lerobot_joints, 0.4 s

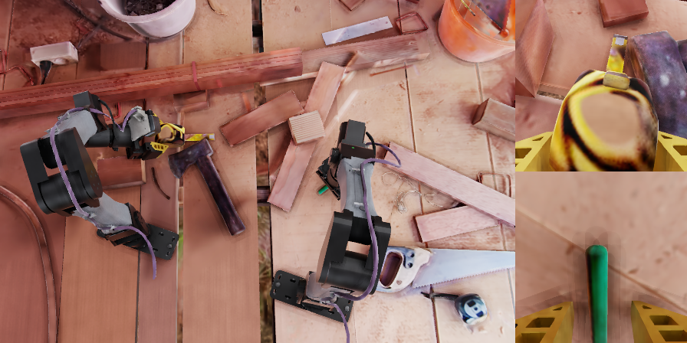R joints 7 101 58 -48 0 41, 287 -196 12, -1 -1 -100, -56 -83 1, 34. L joints 38 98 43 -43 54 98, 255 260 38, 43 -69 -58, -84 -55 4, 56. Camera 32 -79 1097, 20 7 -98, 32 -95 0
{"right_j1.pos": 6.6, "right_j2.pos": 100.9, "right_j3.pos": 58.4, "right_j4.pos": -47.9, "right_j5.pos": 0.4, "right_j6.pos": 40.7, "right_grip.pos": 37, "left_j1.pos": 38.0, "left_j2.pos": 98.4, "left_j3.pos": 42.9, "left_j4.pos": -43.5, "left_j5.pos": 53.7, "left_j6.pos": 98.1, "left_grip.pos": 60}

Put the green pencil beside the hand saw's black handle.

{"right_j1.pos": 6.6, "right_j2.pos": 100.9, "right_j3.pos": 58.4, "right_j4.pos": -47.3, "right_j5.pos": -0.1, "right_j6.pos": 40.7, "right_grip.pos": 0, "left_j1.pos": 37.9, "left_j2.pos": 97.7, "left_j3.pos": 42.8, "left_j4.pos": -42.1, "left_j5.pos": 52.3, "left_j6.pos": 97.9, "left_grip.pos": 16}
